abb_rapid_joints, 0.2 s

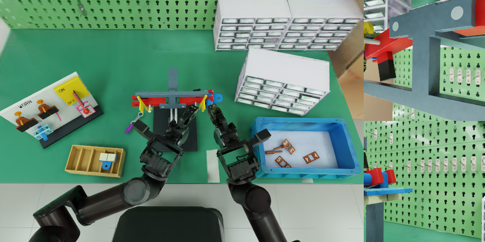R joints 7 -22 17 -125 -108 -6 -20, 508 -113 301, 92 39 -1, -1 0 -100, 14. L joints -25 28 -63 -120 115 -38 18, 498 -50 316, 86 -52 0, -1 0 100, 0. Camera 138 -19 990, 43 1 -90, 2 -100 0
T_ROB_R: MoveAbsJ [7.3,-22.0,17.4,-125.0,-108.1,-5.6,-20.4], vmax, fine, tool0;
T_ROB_R: g_MoveTo 14.2;
T_ROB_L: MoveAbsJ [-24.7,27.6,-62.6,-120.0,115.2,-37.7,18.2], vmax, fine, tool0;
T_ROB_L: g_MoveTo 0.0;

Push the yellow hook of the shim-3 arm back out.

T_ROB_R: MoveAbsJ [7.2,-22.0,17.4,-125.2,-108.0,-5.7,-20.3], vmax, fine, tool0;
T_ROB_R: g_MoveTo 10.3;
